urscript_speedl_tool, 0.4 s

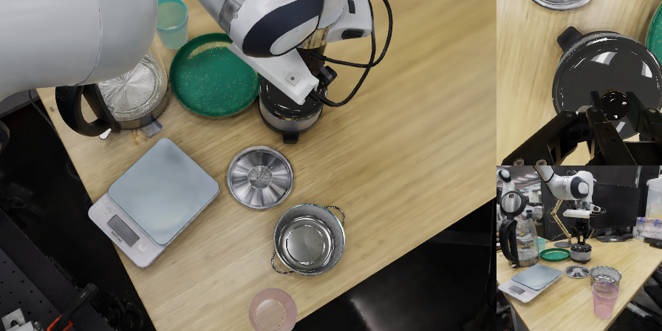R 81 760 421, -1 100 0, -74 -1 67, 30. Camera 861, 0 94 33, 100 0 0

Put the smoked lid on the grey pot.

speedl(in_tool([-0.003, 0.000, 0.024, 0.00, 0.00, 0.00]), a=5)
rq_move(235)
